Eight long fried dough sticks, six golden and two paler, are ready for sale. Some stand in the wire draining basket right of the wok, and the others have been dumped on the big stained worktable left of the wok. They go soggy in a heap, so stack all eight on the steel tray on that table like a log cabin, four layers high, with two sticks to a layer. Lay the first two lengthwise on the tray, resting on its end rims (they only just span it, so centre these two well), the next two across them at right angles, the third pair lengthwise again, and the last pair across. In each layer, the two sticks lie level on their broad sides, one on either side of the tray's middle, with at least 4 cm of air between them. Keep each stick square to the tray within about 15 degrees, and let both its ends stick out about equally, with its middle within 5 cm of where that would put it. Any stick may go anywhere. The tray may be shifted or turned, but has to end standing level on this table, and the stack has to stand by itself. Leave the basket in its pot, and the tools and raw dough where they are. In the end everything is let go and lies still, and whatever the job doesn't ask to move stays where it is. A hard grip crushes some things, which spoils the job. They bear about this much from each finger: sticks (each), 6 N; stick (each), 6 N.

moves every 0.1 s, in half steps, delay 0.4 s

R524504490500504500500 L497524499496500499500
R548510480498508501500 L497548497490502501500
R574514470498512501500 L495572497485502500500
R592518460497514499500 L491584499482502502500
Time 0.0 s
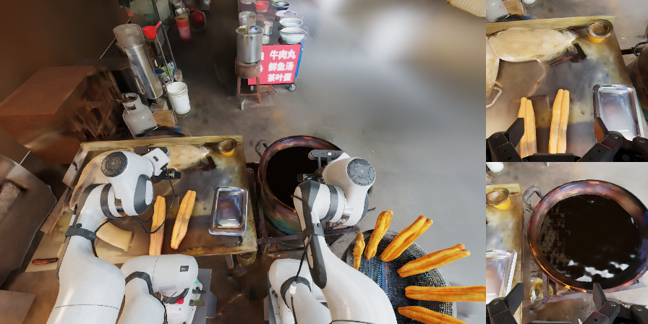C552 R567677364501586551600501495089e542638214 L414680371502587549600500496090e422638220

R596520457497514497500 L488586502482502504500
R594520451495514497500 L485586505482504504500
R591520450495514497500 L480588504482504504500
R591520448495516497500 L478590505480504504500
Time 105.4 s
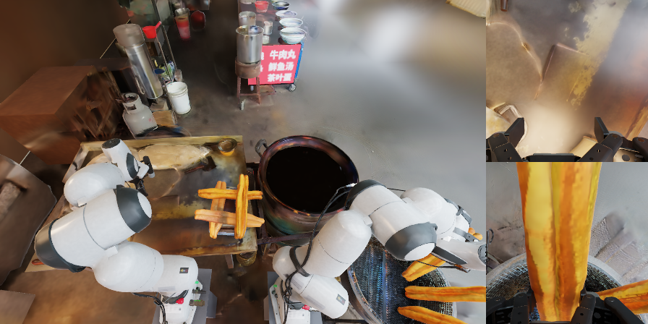C552 R713739305537590522558497419053e587625301 L365733386500600500548500412090e413611291

R508494493492500502500
R510494493492500502500
R512494492492502502500
R513494494492502502500
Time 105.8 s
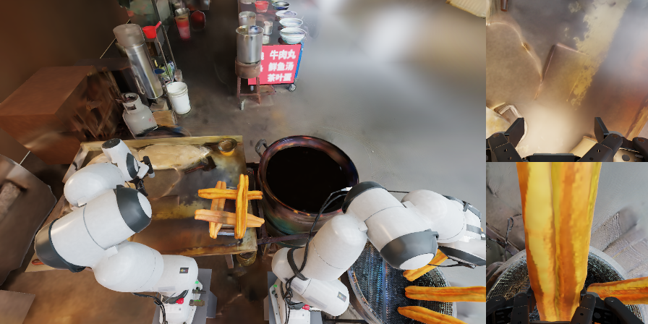C552 R707731306527593524565501424053e582620296 L365733386500600500548500412090e413611291

R513494496
R511496496e506502500
R509500495e506502500
R505504496
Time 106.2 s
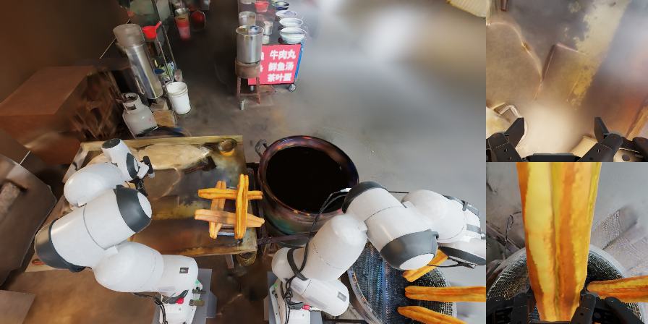C552 R707731305526594523565500424053e582620296 L365733386500600500548500412090e413611291

R504506499
R502506499
hold
hold
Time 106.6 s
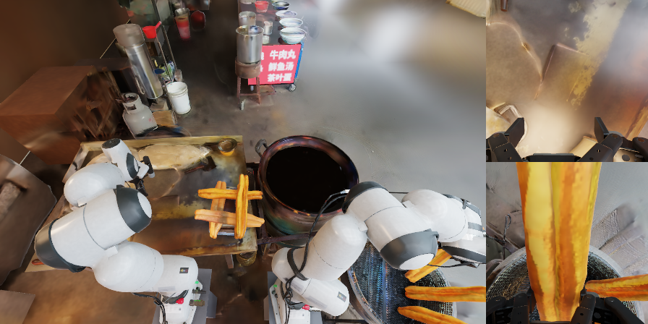C552 R708729305526594521565499424053e582620296 L365733386500600500548500412090e413611291

hold
hold
hold
hold
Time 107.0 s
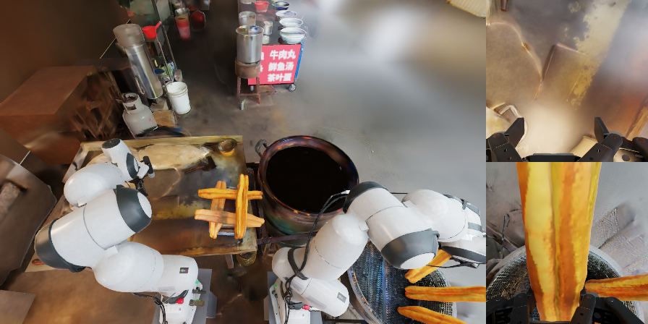C552 R708730305526594520564499424053e583621297 L365733386500600500548500412090e413611291

hold
R477498514498498501500
R457498528497496503500
R432496545495494506500
R412494559494492506500
R405492557495490506500
R399490557497490505500
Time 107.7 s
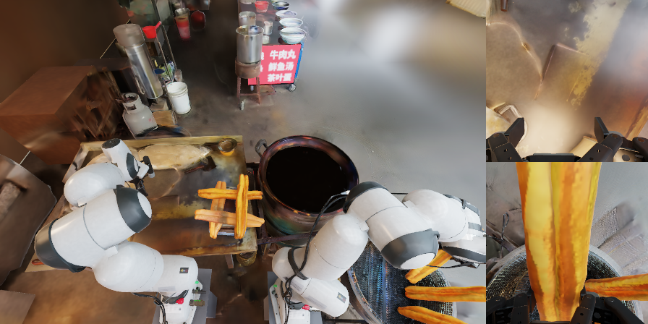C552 R708731305525595519565498424053e582621296 L365733386500600500548500412090e413611291

R398490555500490506500
R395492554500490506500
R415494544501492504500
R414496546502492506500
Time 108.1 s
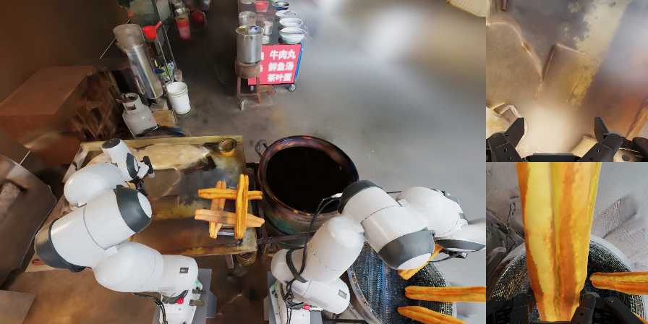C552 R700731312521597513568495426053e578618295 L365733386500600500548500412090e413611291

R410498547502492506500
R401498552501492508500
R412498547502492508500
R409496552501490510500
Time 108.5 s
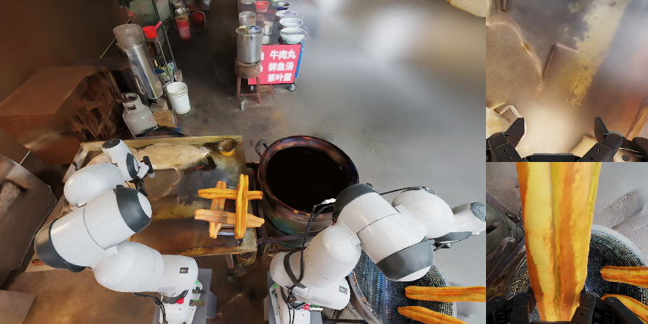C552 R688730319517598509571494429053e572615290 L365733386500600500548500412090e413611291

R406496553501490510500
R399496557497490511500
R411498549501492510500
R409498550499490511500
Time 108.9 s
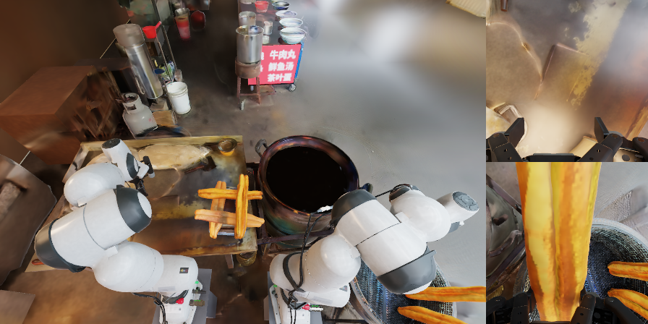C552 R679730325515599505573493432053e568613284 L365733386500600500548500412090e413611291

R404498547499490511500
R397498552497490511500
R411498543499492511500
R407498544499490511500
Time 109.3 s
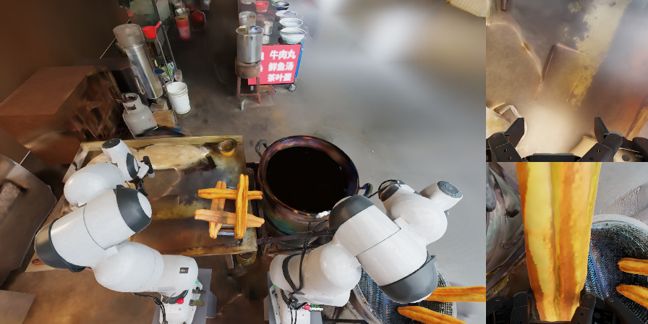C552 R669729332511599502575493435053e566612281 L365733386500600500548500412090e413611291

R404500543497490511500
R395500546495490512500
R409500537497492509500
R407500538497490509500
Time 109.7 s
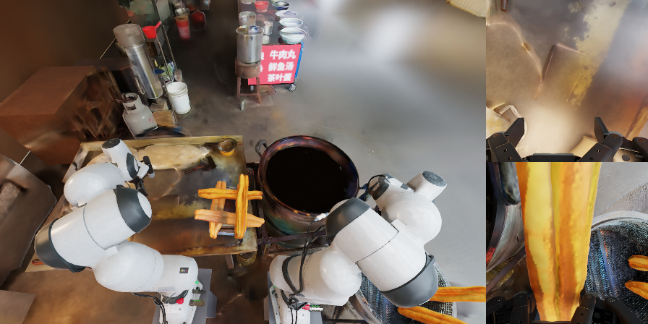C552 R659729339508600499578493437053e564612279 L365733386500600500548500412090e413611291

R402500535497490509500
R393500538495490510500
R407500532497490509500
R405500530497490509500
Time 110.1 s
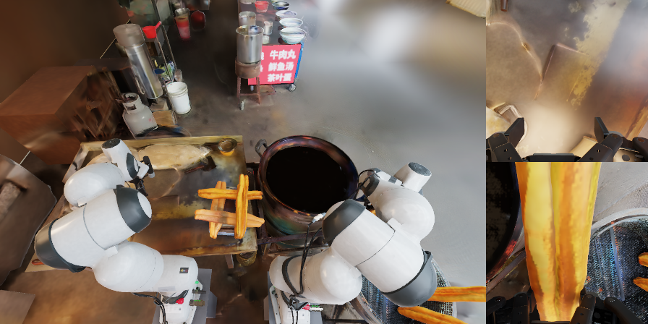C552 R648729345504600495580494441053e562611278 L365733386500600500548500412090e413611291

R402500529497490509500
R393502532495490512500
R405502526497492509500
R402502527497492511500
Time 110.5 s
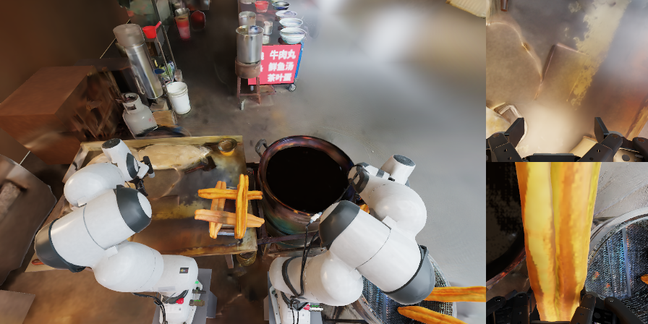C552 R637728351501600491583494444053e561611279 L365733386500600500548500412090e413611291

R395502527497492511500
R386502530498490513500
R399502526500492513500
R395504525499492515500
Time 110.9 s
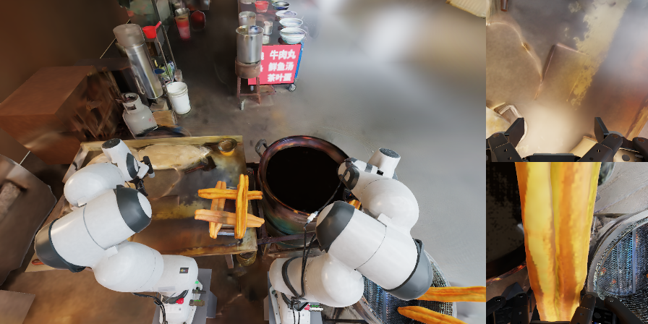C552 R627728356500599487585493447053e560611279 L365733386500600500548500412090e413611291

R388504525499494515500
R377504529497494518500
R393504526499494515500
R390504524499494515500
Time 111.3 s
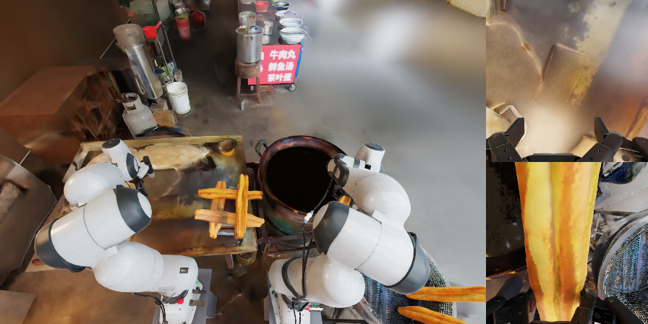C552 R617728361500598483587492452053e559611280 L365733386500600500548500412090e413611291

R390506522499494515500
R380506525497494518500
R397506520497496516500
R395508519497496516500
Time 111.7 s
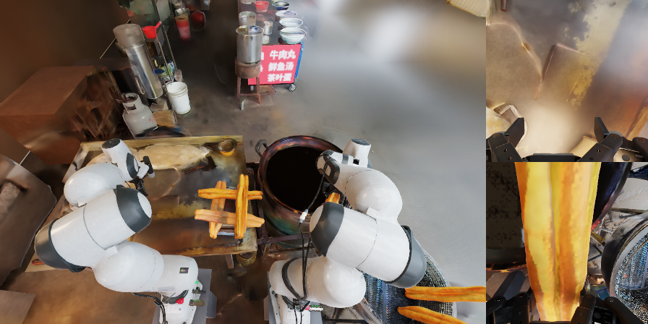C552 R605728365498598479589492455053e558611282 L365733386500600500548500412090e413611291

R393508519497494516500
R383510522495494516500
R399510519494496514500
R397512520494494514500
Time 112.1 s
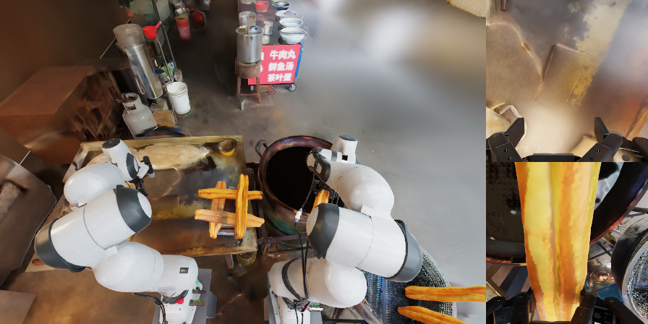C552 R593728368497597477591494459053e556611282 L365733386500600500548500412090e413611291

R395512521494494514500
R386512524492494515500
R402512521493496513500
R399512519492496513500
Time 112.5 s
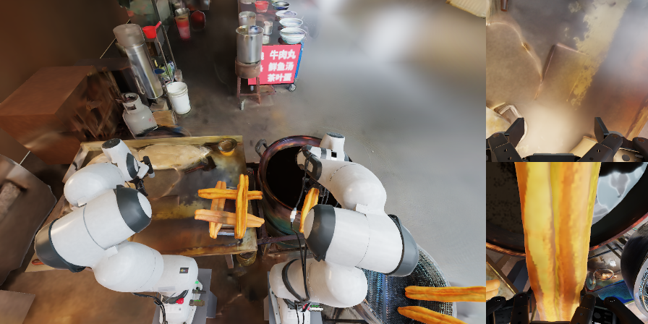C552 R581728371495597475592495462053e555611283 L365733386500600500548500412090e413611291

R394512517492496513500
R386512517492494515500
R402512514493496513500
R397512514493494513500
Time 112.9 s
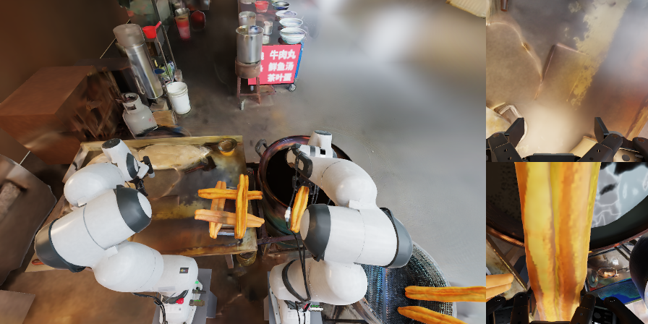C552 R570729374494596473594496466053e553611286 L365733386500600500548500412090e413611291

R394512510492494513500
R384512512492494515500
R400512509492496513500
R397512507492496513500
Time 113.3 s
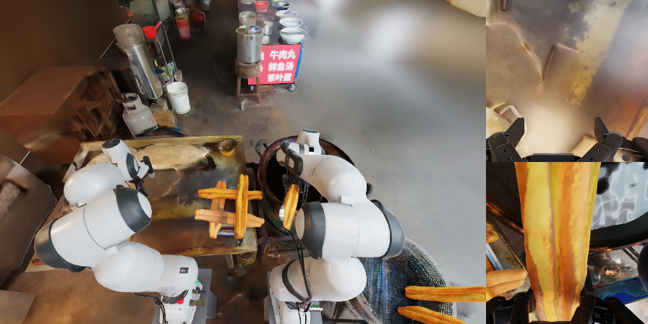C552 R558730376494595471595496469053e551611289 L365733386500600500548500412090e413611291

R393512507492496513500
R384514505492496513500
R401512504493496511500
R398512501493496511500
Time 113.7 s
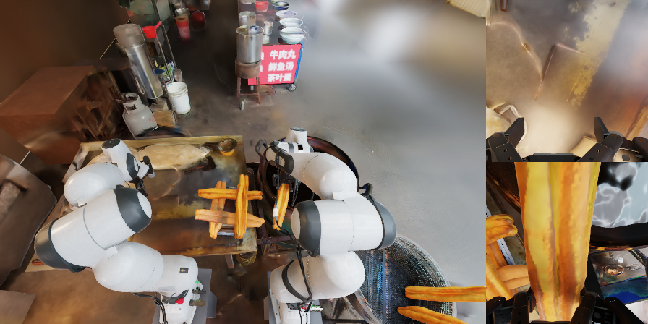C552 R546730378494595468596497473053e549612292 L365733386500600500548500412090e413611291

R393512500492496513500
R383512501492496513500
R401512500491496511500
R398512501491496511500
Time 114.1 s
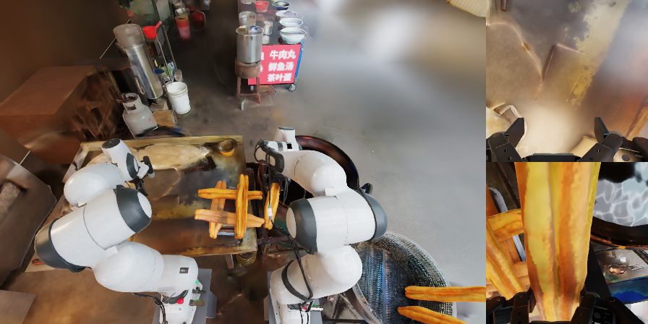C552 R534731379494594467597498477053e547612295 L365733386500600500548500412090e413611291

R393512500491496511500
R382512500491496511500
R401512498491496511500
R396512497491496511500
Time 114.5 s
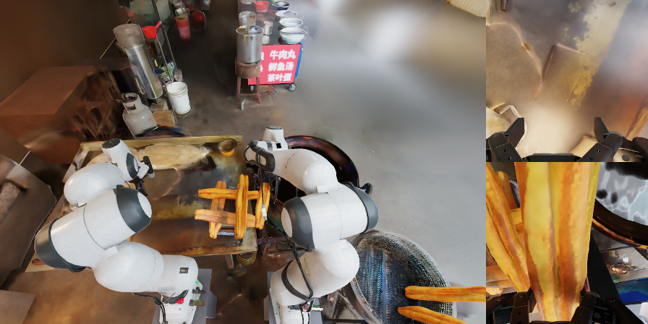C552 R522732380494594465598499480053e544613298 L365733386500600500548500412090e413611291

R394514498489496512500
R384512499489496512500
R401512498489496512500
R398514497489496512500
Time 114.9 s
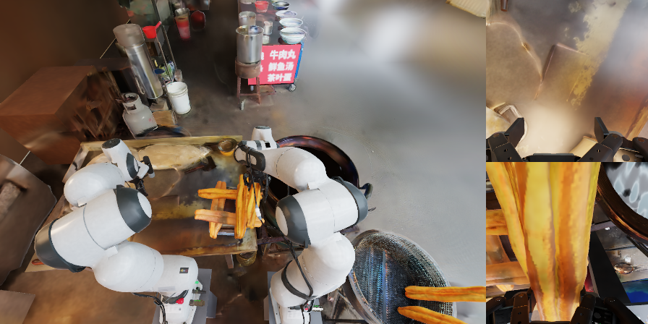C552 R510733380494593464599499483053e541615301 L365733386500600500548500412090e413611291

R394514496489496512500
R386516496489496512500
R400514496490496509500
R398518495490496509500
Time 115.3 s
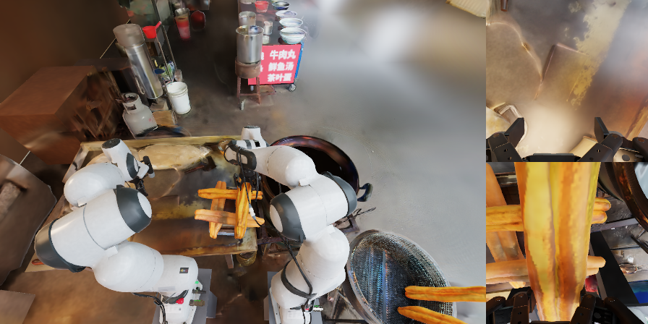C552 R498733381494592462599501487053e538617306 L365733386500600500548500412090e413611291

R394522496488496510500
R387526494488496510500
R403524493488496510500
R406538494488496510500
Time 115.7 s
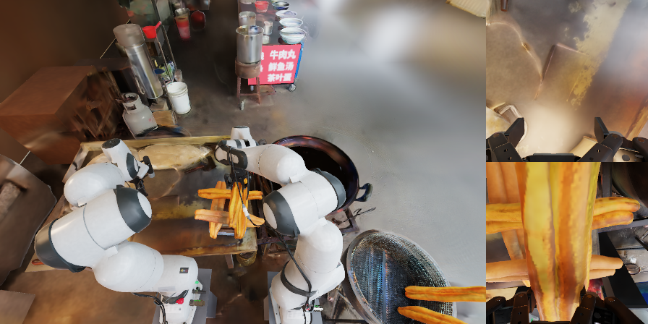C552 R486735382495592461600502490053e534619310 L365733386500600500548500412090e413611291

R406550494488496510500
R401560494488496510500
R416552493488498510500
R432560492490500509500
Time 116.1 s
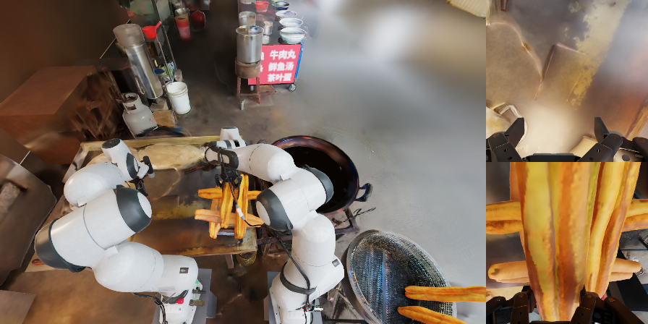C552 R475737383495591459600502494053e529623315 L365733386500600500548500412090e413611291

R450562493492502509500
R460562494494504508500
R464558493495504510500
R463548491495504510500
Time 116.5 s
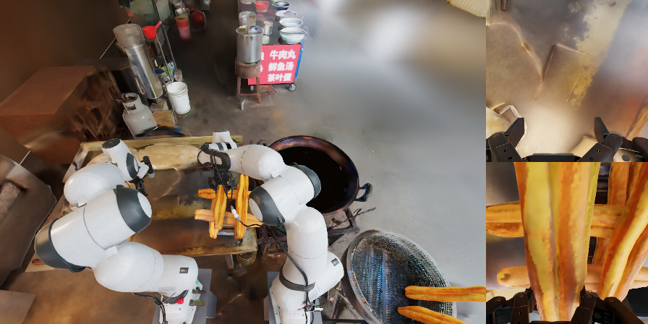C552 R466744383496590457600503497053e524628320 L365733386500600500548500412090e413611291

R465542490497502509500
R467534489497502509500
R467532489497502509500
R469530489497502509500
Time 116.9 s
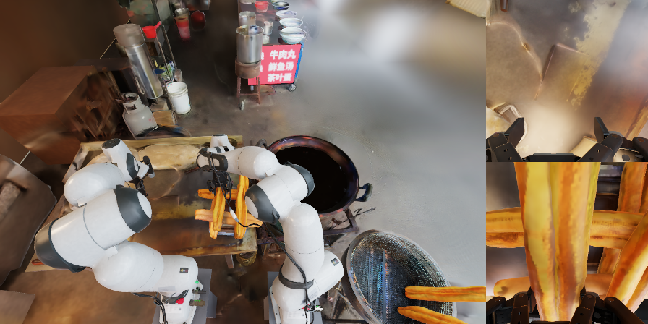C552 R464751383496589455600502497053e522632324 L365733386500600500548500412090e413611291

R471532488497502509500
R471534488497502509500
R471528488497502509500
R471522488497502509500
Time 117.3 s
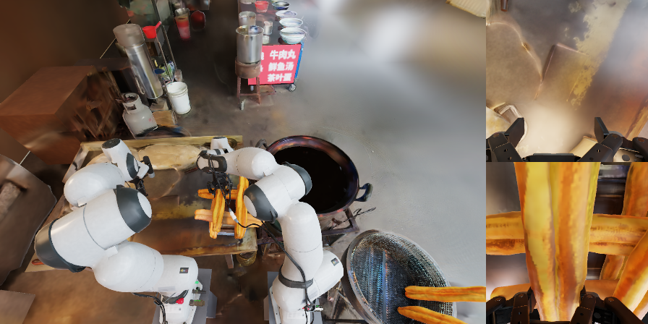C552 R463755383496589455600502497053e521633326 L365733386500600500548500412090e413611291

R471518488497500509500
R471514488497500511500
R471514488497500511500
R478512490497500509500
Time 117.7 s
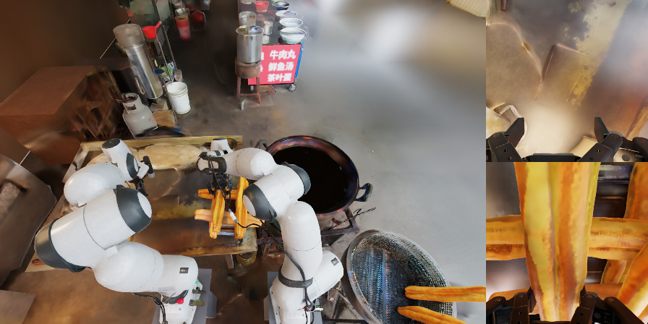C552 R463757383496589455600502496053e521634326 L365733386500600500548500412090e413611291

R489510493497500505500
R499506496
hold
hold
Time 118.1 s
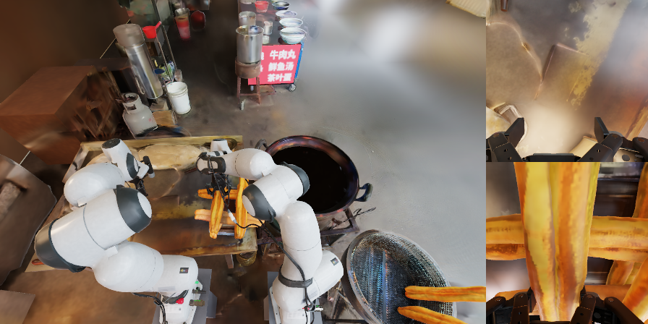C552 R460758382494589455600505496053e520635327 L365733386500600500548500412090e413611291

hold
hold
hold
R502500499500500500536
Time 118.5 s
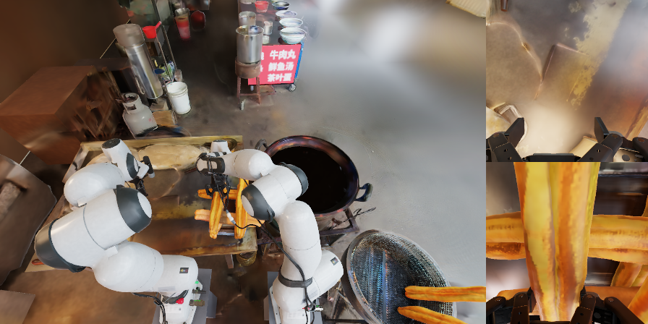C552 R459759382492588454600507496053e519636327 L365733386500600500548500412090e413611291

R502500499500500500536
R502500499500500500536
R501500497500500500523
R501500497500500500509
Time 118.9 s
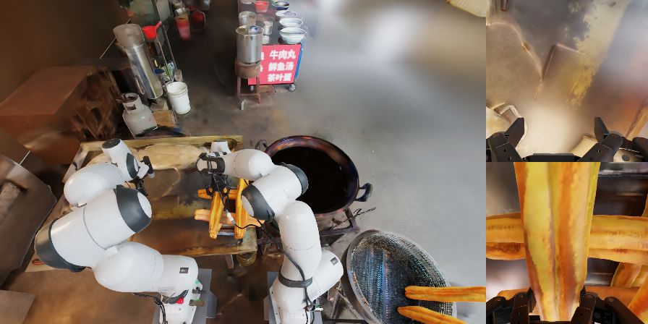C552 R459760382492588454600507496053e519636327 L365733386500600500548500412090e413611291

hold
hold
hold
hold
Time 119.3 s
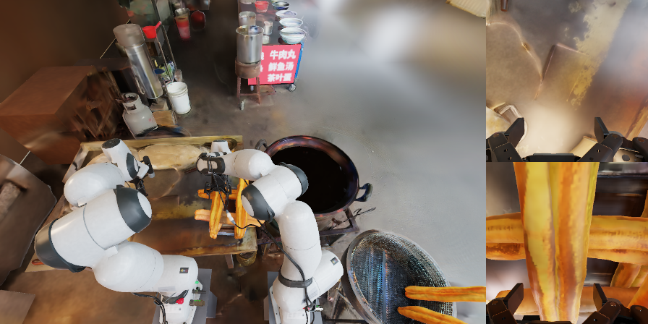C552 R459760382492588454600507496089e519635327 L365733386500600500548500412090e413611291

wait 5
R500472500
R500446500
R514410498502502499500
R530380495501504497500
R558390490503510495500
R584412486502516493500
R601438481503520491500
R588464479499518492500
